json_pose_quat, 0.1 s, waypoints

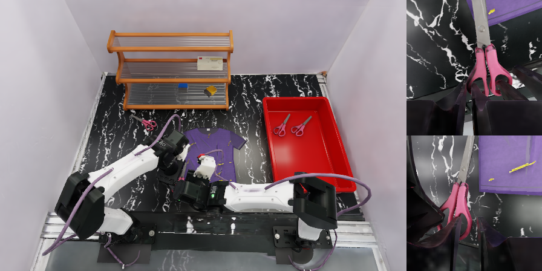R 153 105 82, 66 33 -67, 1 -90 -44, 21. L 160 158 79, 5 -13 -99, -32 -94 11, 6. Camera -142 32 947, 51 2 -86, 2 -100 -1
{"right": {"position": [0.153, 0.105, 0.082], "rotation": [0.211, -0.911, 0.075, -0.345], "gripper": 0.021}, "left": {"position": [0.160, 0.158, 0.079], "rotation": [0.059, 0.985, -0.158, 0.035], "gripper": 0.006}}

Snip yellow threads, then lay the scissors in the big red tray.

{"right": {"position": [0.154, 0.104, 0.075], "rotation": [0.209, -0.913, 0.079, -0.341]}, "left": {"rotation": [0.056, 0.986, -0.152, 0.037], "gripper": 0.000}}
